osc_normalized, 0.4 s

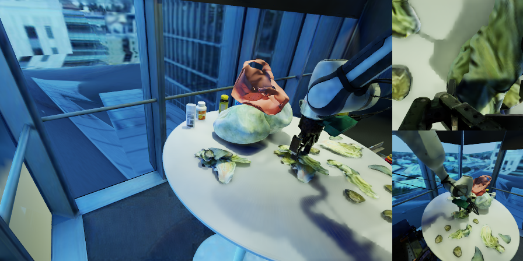R 591 -102 32, -1 -1 -100, -3 100 -1, 80. Camera 312 557 444, 73 -48 -48, -53 -85 5

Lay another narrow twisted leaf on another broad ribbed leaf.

[0.001, -0.002, -0.001, 0.000, 0.000, 0.000, -0.81]
